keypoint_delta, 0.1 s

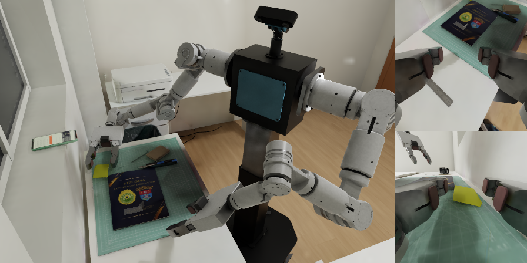R -459 917 1059, 8 7 -99, -100 2 -8, 101. L -56 840 677, -56 74 37, 57 2 82, 102. Base. Head 0 46. Camera 957, 0 56 83, 100 0 0

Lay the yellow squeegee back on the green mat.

R500502500497501499506501499 L500500500500500500500500500 B500500500
